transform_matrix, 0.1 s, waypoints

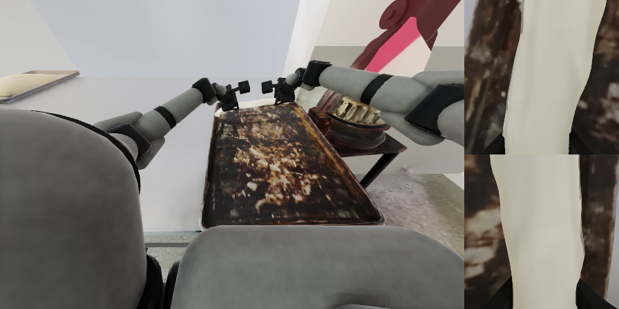R 707 -152 130, 55 15 -82, 83 4 56, 28. L 700 41 110, 56 -50 -66, -82 -22 -53, 30. Base. Camera 66 61 422, 70 0 -72, 0 -100 0
right matrix: -0.119 0.830 0.546 0.707 0.987 0.040 0.154 -0.152 0.106 0.557 -0.824 0.130; gripper: 0.028
left matrix: -0.120 -0.822 0.557 0.700 -0.837 -0.219 -0.502 0.041 0.534 -0.526 -0.662 0.110; gripper: 0.030
base: 0.000 0.000 0.000

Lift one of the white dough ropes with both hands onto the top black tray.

right matrix: -0.119 0.830 0.546 0.731 0.987 0.040 0.154 -0.176 0.106 0.557 -0.824 0.118; gripper: 0.026
left matrix: -0.120 -0.822 0.557 0.723 -0.837 -0.219 -0.502 0.017 0.534 -0.526 -0.662 0.098; gripper: 0.028
base: 0.000 0.000 -0.001
